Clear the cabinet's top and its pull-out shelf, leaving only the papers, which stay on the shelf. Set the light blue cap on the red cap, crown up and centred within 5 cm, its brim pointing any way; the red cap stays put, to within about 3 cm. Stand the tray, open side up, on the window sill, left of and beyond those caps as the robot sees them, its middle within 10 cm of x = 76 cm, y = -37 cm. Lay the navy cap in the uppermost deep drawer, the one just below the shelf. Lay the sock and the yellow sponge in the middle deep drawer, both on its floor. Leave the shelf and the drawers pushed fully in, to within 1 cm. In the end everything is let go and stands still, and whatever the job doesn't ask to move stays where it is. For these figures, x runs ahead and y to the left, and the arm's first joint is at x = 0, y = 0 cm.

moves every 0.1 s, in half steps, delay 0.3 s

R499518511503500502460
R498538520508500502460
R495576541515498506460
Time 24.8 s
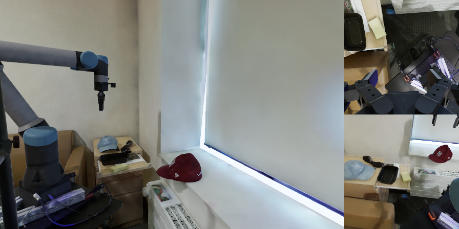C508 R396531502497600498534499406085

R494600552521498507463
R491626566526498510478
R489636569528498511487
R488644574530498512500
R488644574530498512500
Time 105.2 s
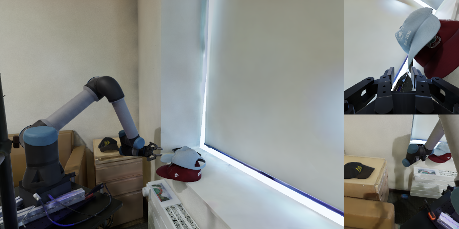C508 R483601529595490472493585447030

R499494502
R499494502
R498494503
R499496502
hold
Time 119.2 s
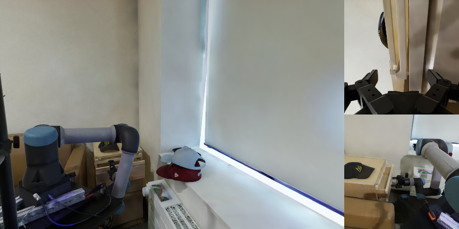C508 R380647569439498579497600500084

R502500513466498474500
R502500513466496474500
R502504513466494474500
R503506511466494474500
R508510511465496476500
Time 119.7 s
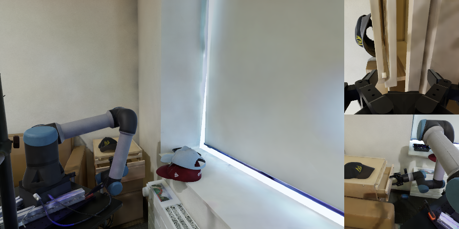C508 R381647571444530577517595475084

R509512512464500478500
R514518512464506478500
R514520512464510478500
R516522512470514476500
R517520514472516477500
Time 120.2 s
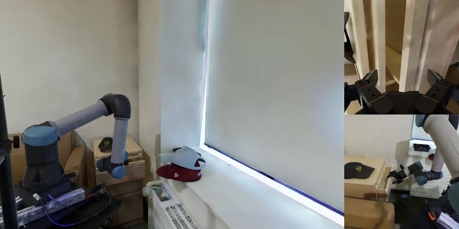C508 R382649574449557565532582453084

R515534513479514479500
R514544517484512484500
R509552512491506491500
R506550510496504495500
R511536488493502496500
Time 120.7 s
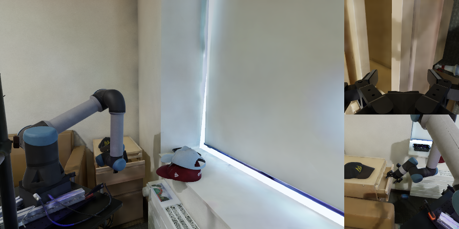C508 R386656577468578554538563432084

R517520470490504494500
R523504455484504491500
R526498453484506491500
R531496449483506490500
R533496445483506490500
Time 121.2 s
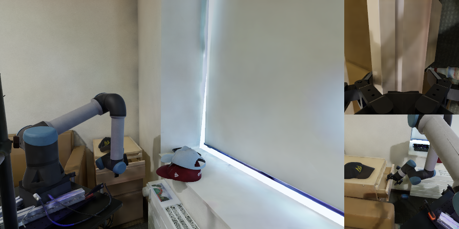C508 R389663574473582550538557427084

R535494437481504489500
R537492434479504488500
R539490426477502487500
R540490421477502485500
R542490418476502486500
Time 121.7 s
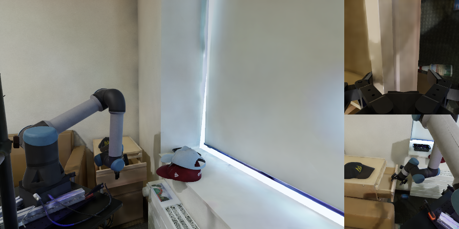C508 R395662561481590539539544419084

R540490417474502485500
R539490419475500488500
R539488419475498488500
R539490419475498488500
R538490420475500488500
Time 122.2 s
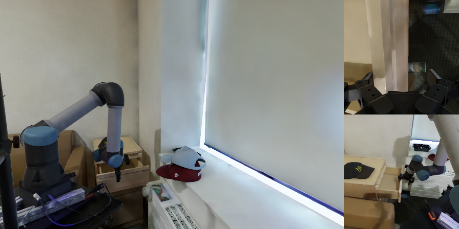C508 R404659544491597522542524412084

R529492436480500491500
R522492453484500496500
R512494475492500498500
R507496488
R503498495
